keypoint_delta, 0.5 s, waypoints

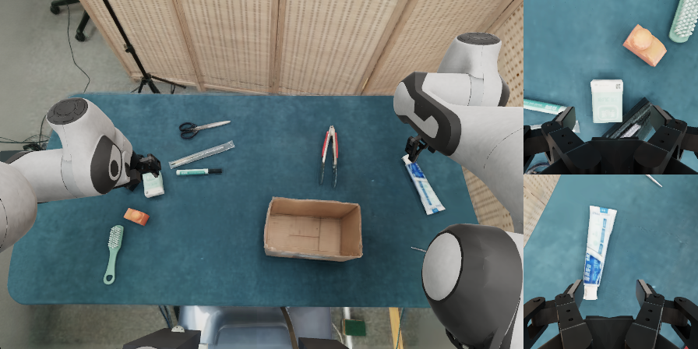R 450 706 350, 14 96 -25, -90 2 -44, 60. L -346 747 291, -1 100 0, -96 -1 -27, 85. Camera 852, 0 93 37, 100 0 0

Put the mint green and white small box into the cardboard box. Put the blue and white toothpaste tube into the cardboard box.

R530525542499498477482495493 L499508506502502501502500499
